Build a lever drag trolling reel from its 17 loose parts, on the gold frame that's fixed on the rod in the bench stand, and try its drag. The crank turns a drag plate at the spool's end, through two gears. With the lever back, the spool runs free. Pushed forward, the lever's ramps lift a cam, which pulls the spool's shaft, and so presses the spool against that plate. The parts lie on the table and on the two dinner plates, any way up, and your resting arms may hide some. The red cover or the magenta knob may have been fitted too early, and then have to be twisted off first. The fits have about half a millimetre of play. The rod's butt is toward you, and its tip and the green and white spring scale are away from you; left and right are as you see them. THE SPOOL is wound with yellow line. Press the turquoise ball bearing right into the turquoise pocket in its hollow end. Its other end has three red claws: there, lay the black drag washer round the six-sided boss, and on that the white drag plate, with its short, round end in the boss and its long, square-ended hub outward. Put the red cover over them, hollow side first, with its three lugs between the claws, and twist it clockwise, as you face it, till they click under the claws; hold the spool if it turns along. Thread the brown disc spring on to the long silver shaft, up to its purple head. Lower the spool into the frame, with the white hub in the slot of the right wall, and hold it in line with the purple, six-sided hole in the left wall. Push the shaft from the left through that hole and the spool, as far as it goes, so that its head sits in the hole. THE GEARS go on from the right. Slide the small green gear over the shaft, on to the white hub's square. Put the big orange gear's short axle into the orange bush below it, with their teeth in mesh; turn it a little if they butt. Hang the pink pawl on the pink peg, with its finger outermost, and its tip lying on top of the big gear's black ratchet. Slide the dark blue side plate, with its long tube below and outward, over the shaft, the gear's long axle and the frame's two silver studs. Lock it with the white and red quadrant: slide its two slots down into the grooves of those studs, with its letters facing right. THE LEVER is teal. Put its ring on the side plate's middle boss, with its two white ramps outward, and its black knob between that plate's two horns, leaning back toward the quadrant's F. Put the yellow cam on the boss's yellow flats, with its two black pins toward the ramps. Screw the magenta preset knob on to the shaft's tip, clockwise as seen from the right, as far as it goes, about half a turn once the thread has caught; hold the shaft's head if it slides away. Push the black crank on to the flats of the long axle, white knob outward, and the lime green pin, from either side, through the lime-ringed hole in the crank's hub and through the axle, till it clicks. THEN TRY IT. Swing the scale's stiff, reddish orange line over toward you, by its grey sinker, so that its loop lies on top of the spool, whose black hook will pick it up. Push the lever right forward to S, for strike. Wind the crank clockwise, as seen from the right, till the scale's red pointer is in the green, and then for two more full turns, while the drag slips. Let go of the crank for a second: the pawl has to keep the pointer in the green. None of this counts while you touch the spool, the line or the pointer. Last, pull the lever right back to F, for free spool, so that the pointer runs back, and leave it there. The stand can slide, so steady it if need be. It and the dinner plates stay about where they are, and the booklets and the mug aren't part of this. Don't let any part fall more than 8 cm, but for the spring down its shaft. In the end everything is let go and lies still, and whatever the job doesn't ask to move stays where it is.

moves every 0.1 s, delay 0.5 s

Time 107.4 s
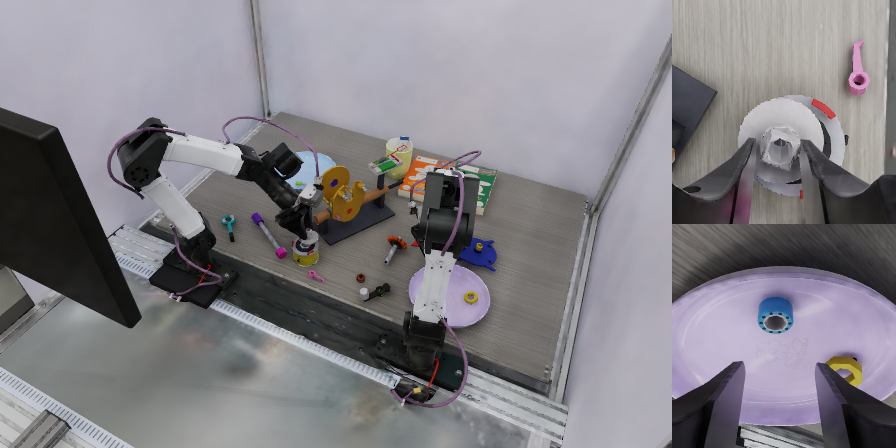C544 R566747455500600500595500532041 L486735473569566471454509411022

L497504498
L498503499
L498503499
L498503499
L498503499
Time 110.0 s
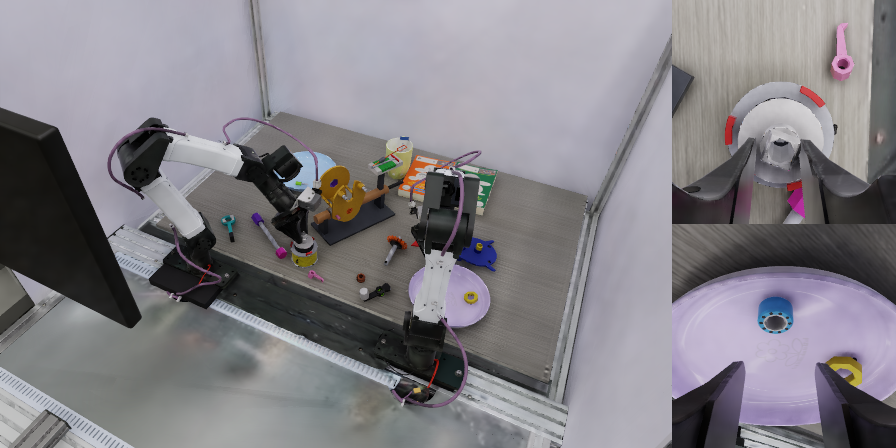C544 R566747455500600500595500532041 L483737472565569469454504412022

hold
L499501499
L499501499
L499501499
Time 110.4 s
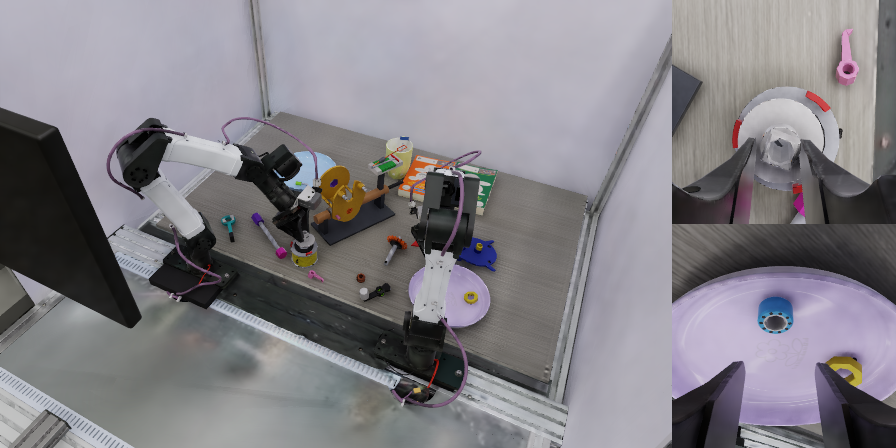C544 R566747455500600500595500532041 L483736472567568470454506412022

L499501499
L499501499
L498502499
L497504499
L497505499
L497507499
L497508499
L496510499
L496510499
L495510498
L495509498
L495509499
L495509498
L495509498
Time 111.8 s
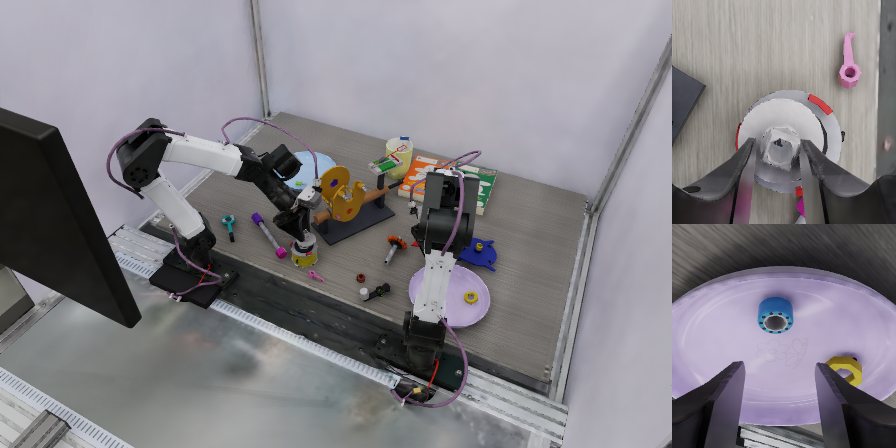C544 R566747455500600500595500532041 L484736472567567470454507412022

L496508499
L497505500
L498503500
L498503500
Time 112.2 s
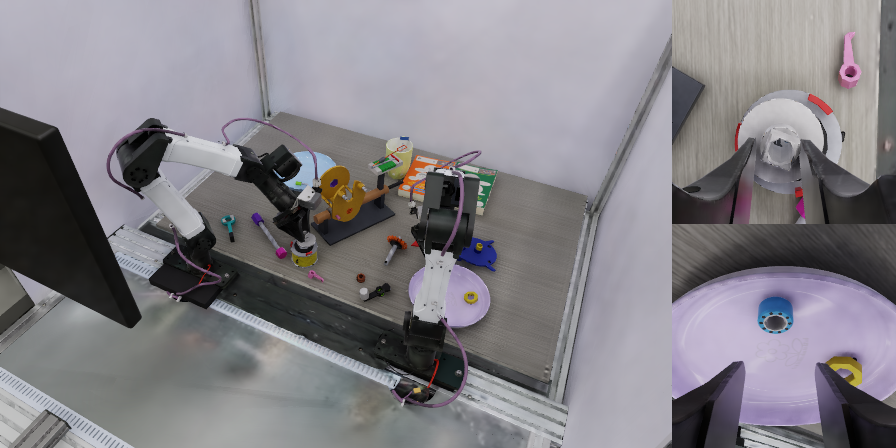C544 R566747455500600500595500532041 L484736472568567470454507412022

L498503500
L498503500
L498503500
L498503500
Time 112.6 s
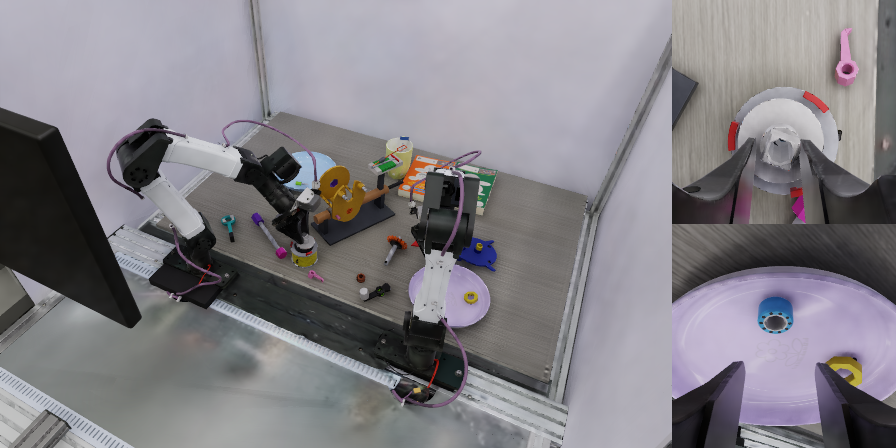C544 R566747455500600500595500532041 L483737472567567469453506412022

L498503500
L498503500
L498499500
L498494500
L498495500
L498495500
L498495500
L498495500
L498495500
L498495500
L499495501
L502494502
L504493503
L505493504502500497490
L506494504502500497490
L506495504502500497490
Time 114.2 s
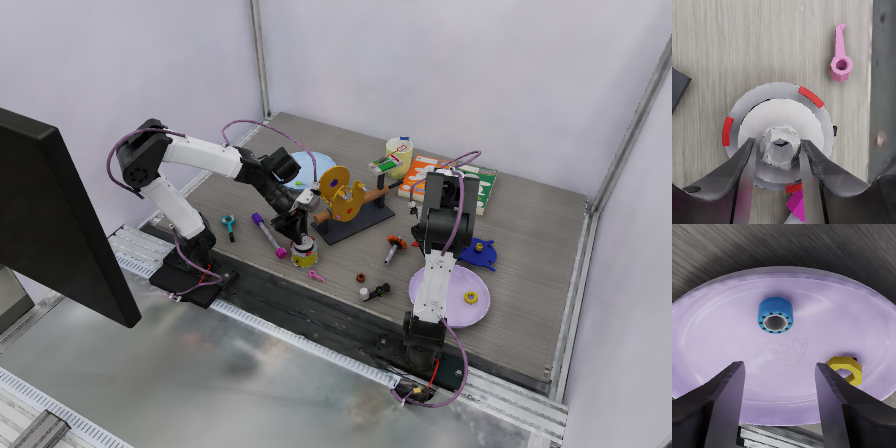C544 R566747455500600500595500532041 L482738471565569468453503412022

L505497503502500498490
L503499503
L503499502
L503499502
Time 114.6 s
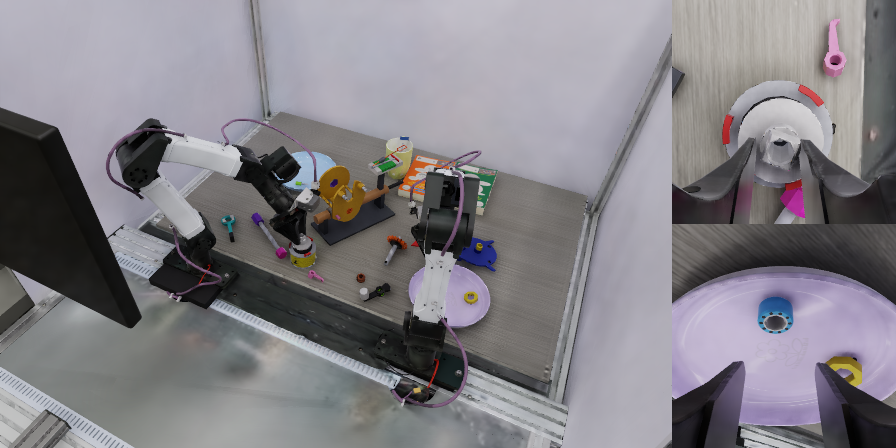C544 R566747455500600500595500532041 L481737471565569468453503412022

L503499501
L502499501
hold
hold
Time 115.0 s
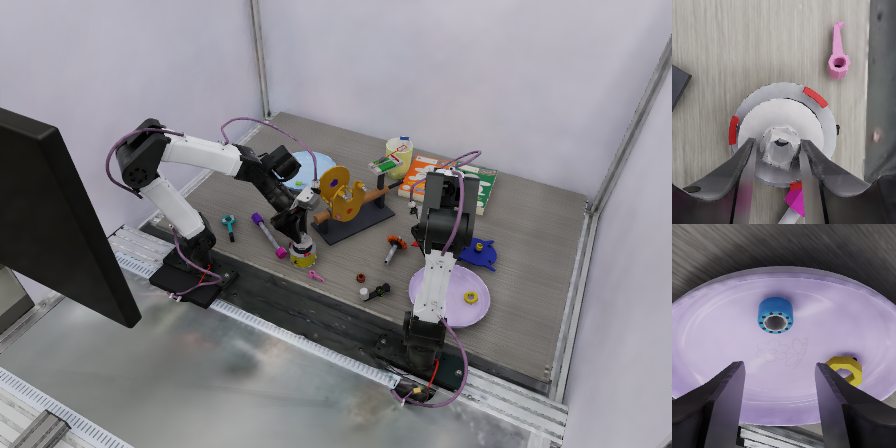C544 R566747455500600500595500532041 L482737472565569469453504412022

hold
hold
L499502497
L498503495
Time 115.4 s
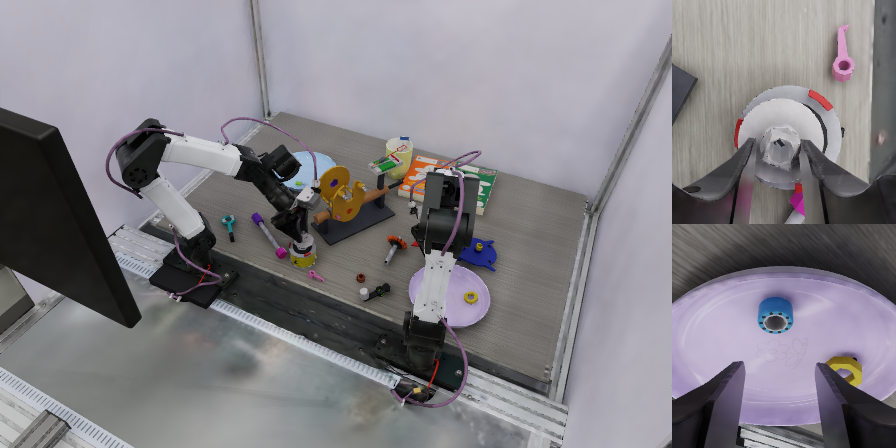C544 R566747455500600500595500532041 L483736472566568469453505412022

L498504495
L497507495
L496510495
L495512494
L493513493498500503490
L492514492497500503490
L491514492497500504490
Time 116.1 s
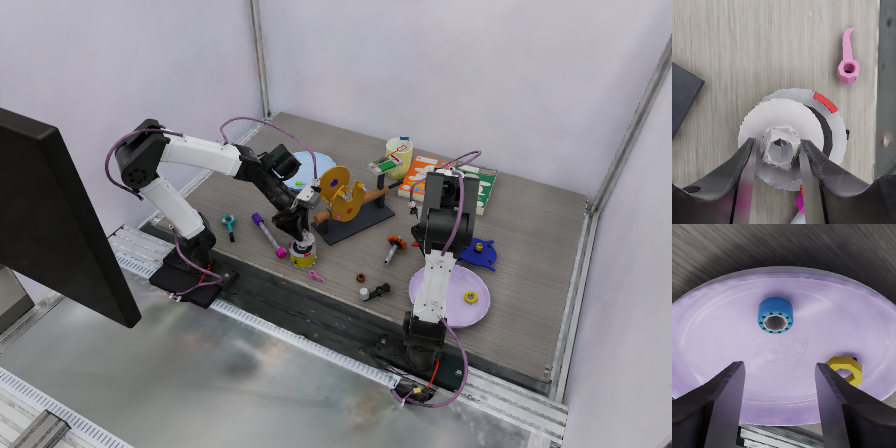C544 R566747455500600500595500532041 L483735473568567471454508412022

L491514492497500504490
L491513492497500504490
L491513492497500504490
L492511493497500504490
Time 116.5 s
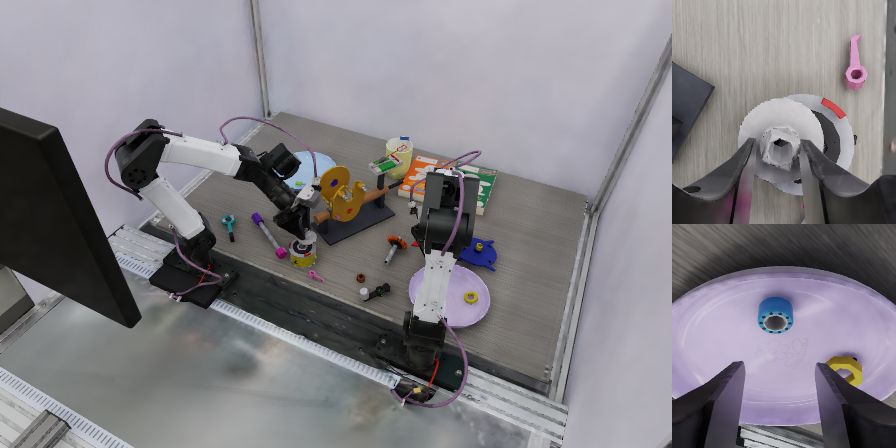C544 R566747455500600500595500532041 L484735473569566471454510412022

L495506495498499503490
L496505496498499502490
L496505496498499502490
L495505497498499503490
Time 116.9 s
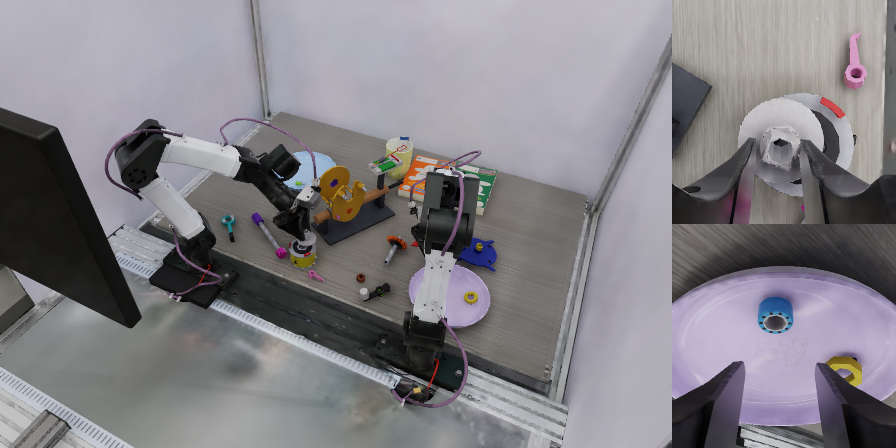C544 R566747455500600500595500532041 L483737472568567471454509412022

L495505498498500503490
L496505498498500503490
L496504498498500503490
L496504498498500503490
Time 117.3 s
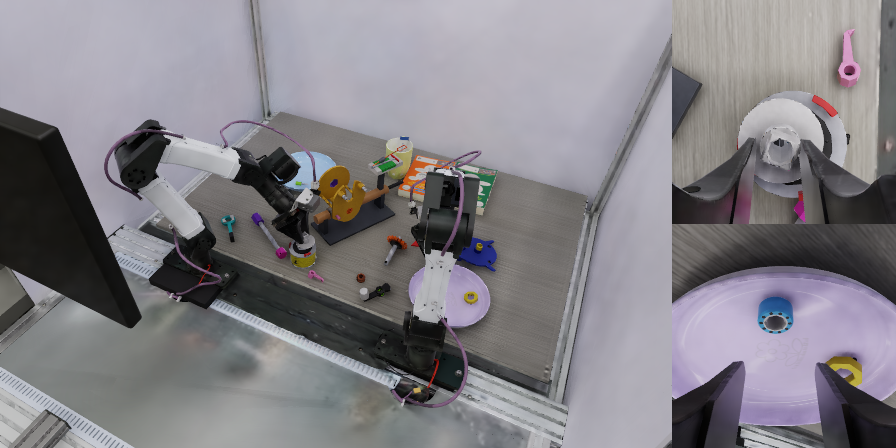C544 R566747455500600500595500532041 L483737472569567471454509412022

L496504498498500503490
L496500498498500503490
L496496498498500503490
L496495498
L497495499
L498495499
L499494500
L500494500
L500494500
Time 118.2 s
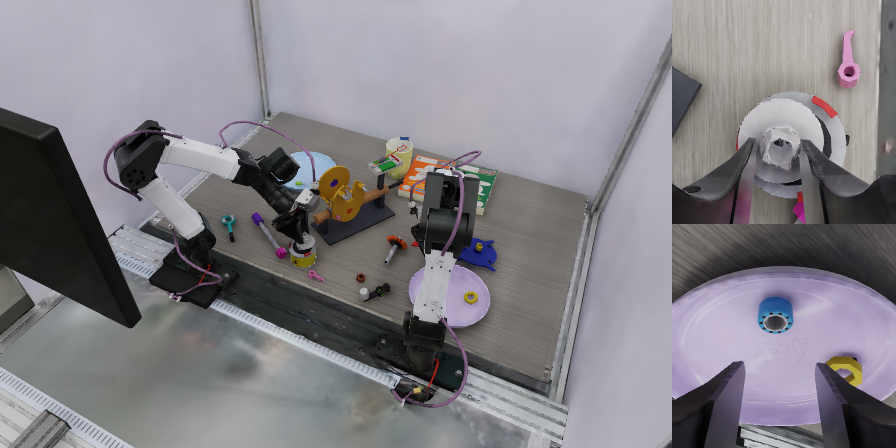C544 R566747455500600500595500532041 L483737472569567471454508411022

L501494501
L503494502
L508492503502500496490
L511490504503501494490
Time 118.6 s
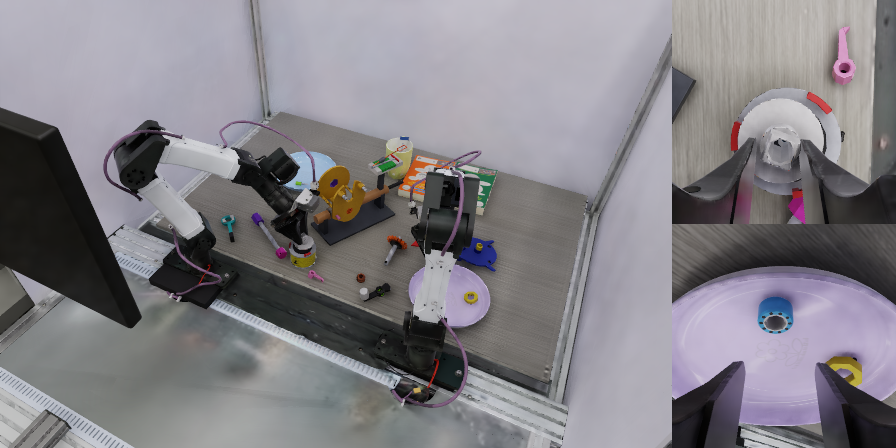C544 R566747455500600500595500532041 L482738471567568470454506411022

L511490505503501494490
L510491505503500494490
L509493504503501495490
L507495503502501496490
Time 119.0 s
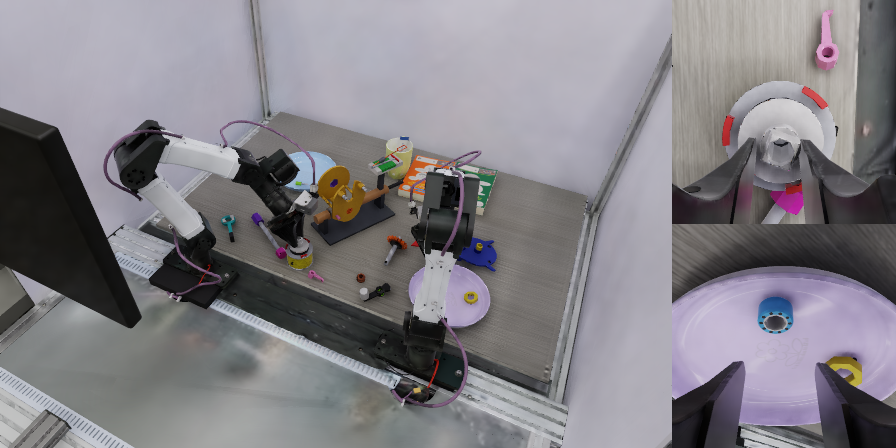C544 R566747455500600500595500532041 L479739470563571468454501411022

L504497502502500497490
L502498501
hold
hold
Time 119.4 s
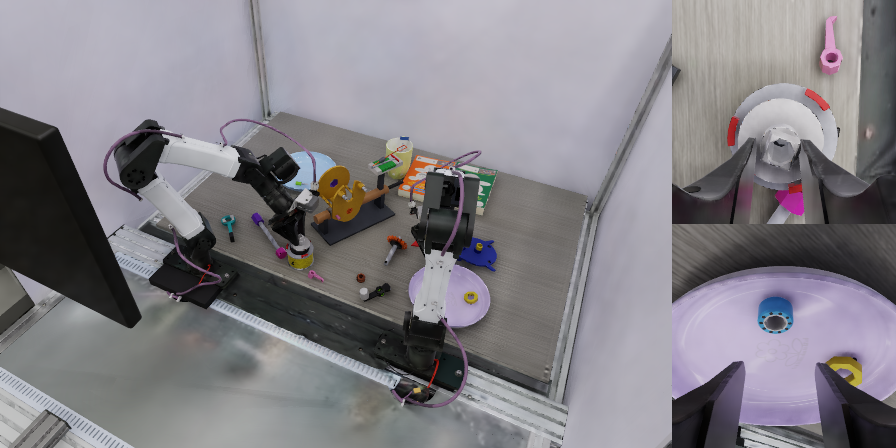C544 R566747455500600500595500532041 L481737471565569469454503411022

L498501499
L498502499
L498503499
L498503499
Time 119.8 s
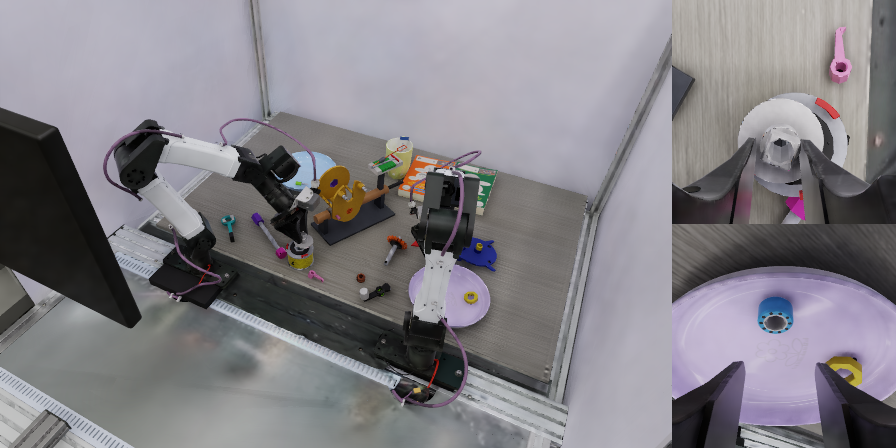C544 R566747455500600500595500532041 L483736471567568470454506411022

L498503500
L498503500
L498503500
L496504501
L494505503
L494507503
L494508501
L494510500
L495510500
L497508501
L498505502
L497505501
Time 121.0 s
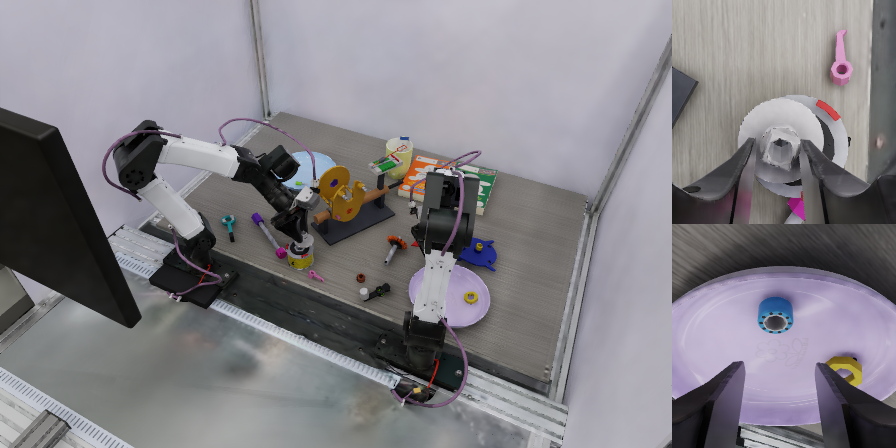C544 R566747455500600500595500532041 L482736471567568470454506411022

L497505501
L497505501
L497505501
L497505501
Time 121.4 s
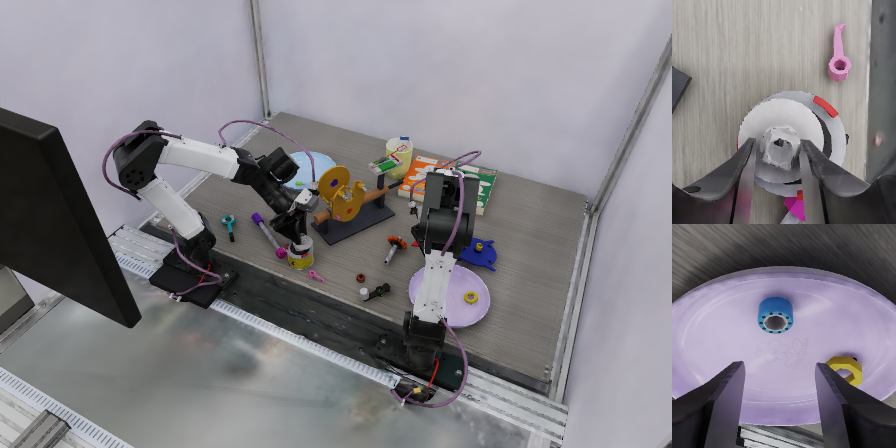C544 R566747455500600500595500532041 L482737471567568470454506411022

L497505501
L497501501
L497496501
L497496501
L497496500
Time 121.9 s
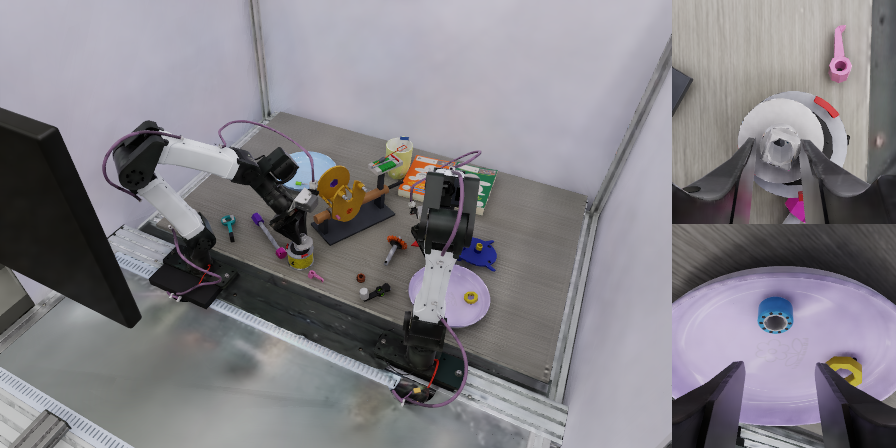C544 R566747455500600500595500532041 L482737471568567469454506412022

L497496500
L497497500
L498497500
L498496501
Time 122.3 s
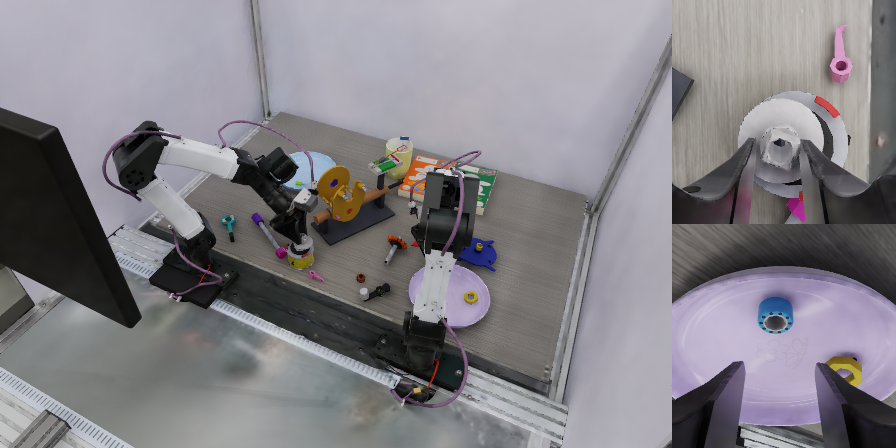C544 R566747455500600500595500532041 L482737471568567469453507412022

L498497501
L499497501
L502495501
L503495501
L504495501
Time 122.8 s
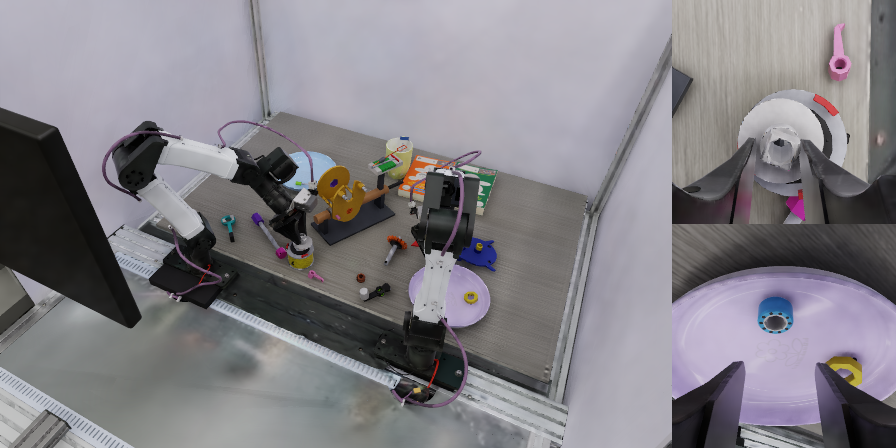C544 R566747455500600500595500532041 L481737471567567469453507412022

L504496501
L503497500
L503498500
L503498500
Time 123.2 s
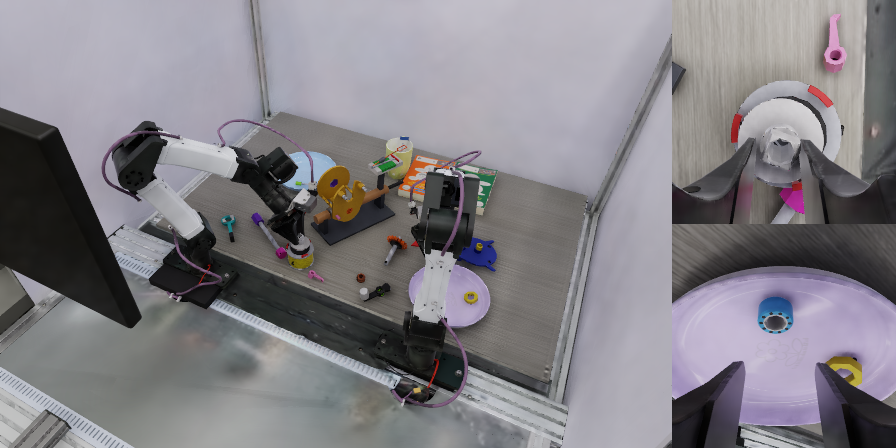C544 R566747455500600500595500532041 L480737471566569469454505412022

L503498500
L502498500
L502498500
L502499500
L502499500
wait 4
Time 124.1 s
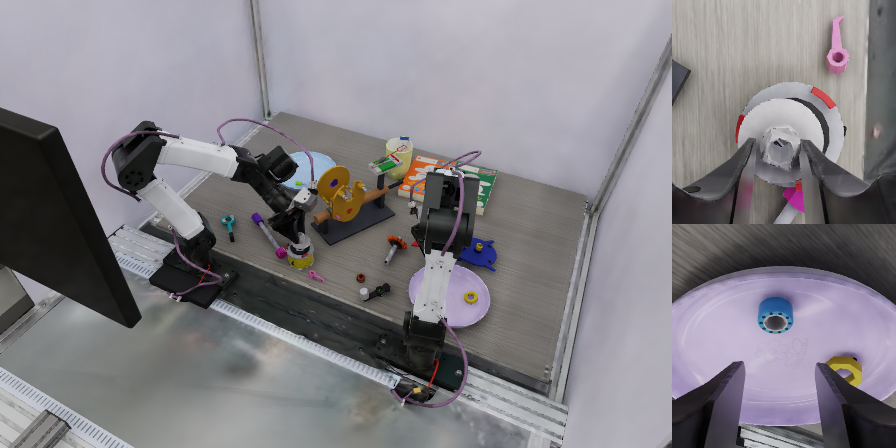C544 R566747455500600500595500532041 L481736472566569470454506412022

L498501497
L497501496
L496501494
L494501494
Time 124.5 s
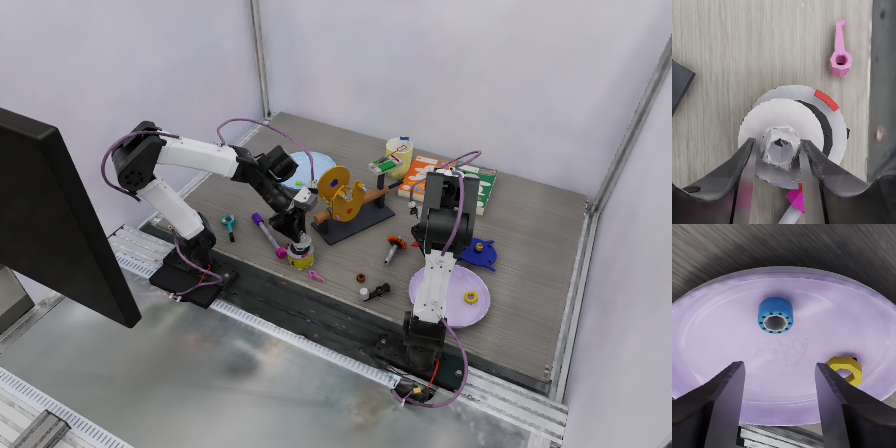C544 R566747455500600500595500532041 L481736472567568470454507412022

L494504495
L494507495
L493510496499500503490
L493510496499500503490
L493510496499500503490
L493510496499500503490
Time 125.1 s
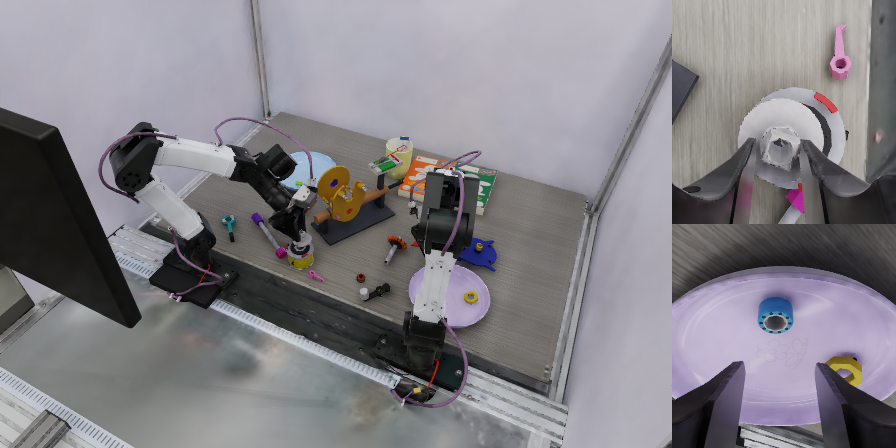C544 R566747455500600500595500532041 L481734472569567471455508411022

L493510496499500503490
L493510496
L494508497
L497504499
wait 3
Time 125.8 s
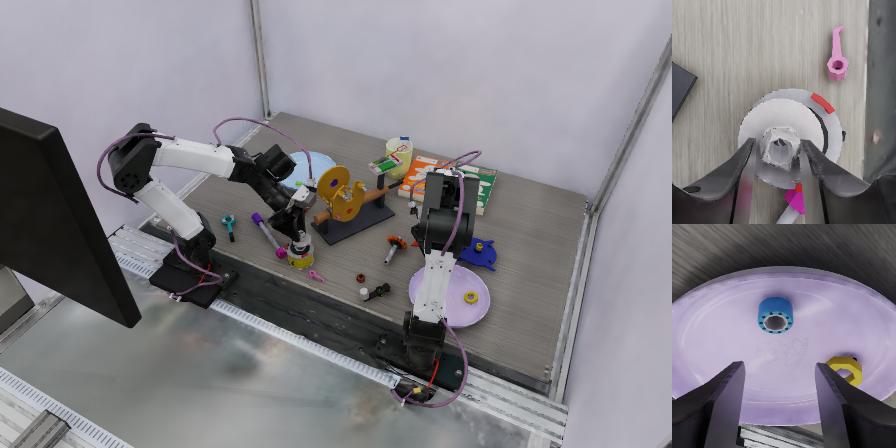C544 R566747455500600500595500532041 L481736471568567470454507411022

L499501501
L499502501
L499502500
L499503500
L500502501
L500502501
hold
L501501501
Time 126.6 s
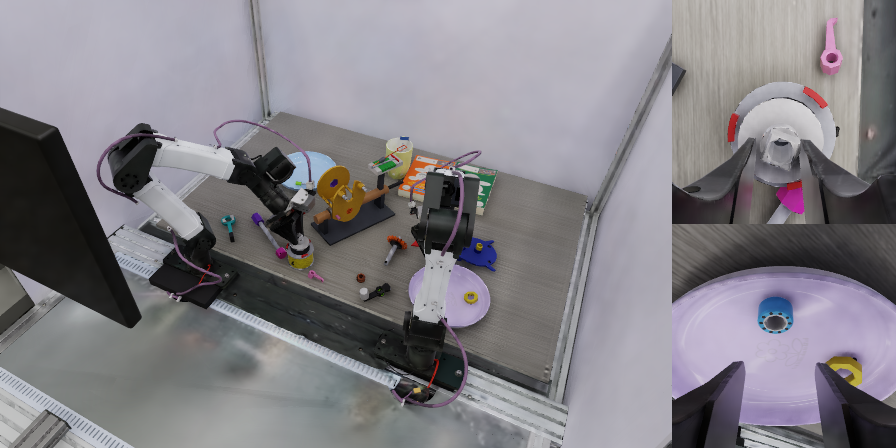C544 R566747455500600500595500532041 L480737470567568470454506411022

L501501501
L501501501
L501502501
L500503501
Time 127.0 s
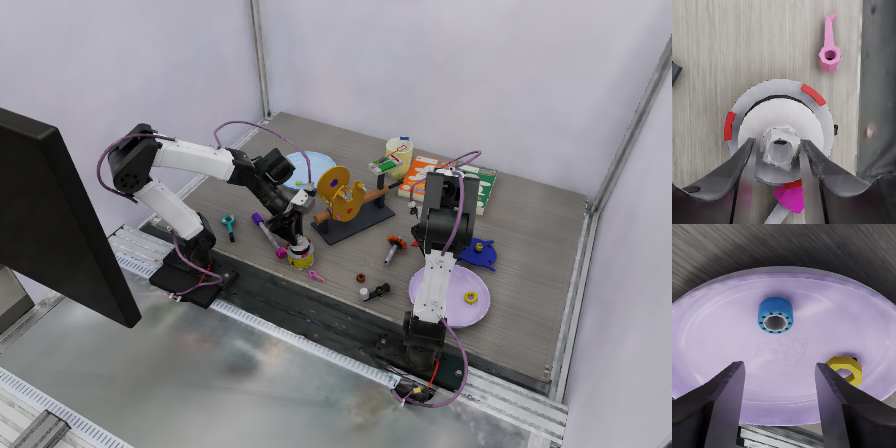C544 R566747455500600500595500532041 L479737470567568470454506411022

L500502501
hold
hold
hold
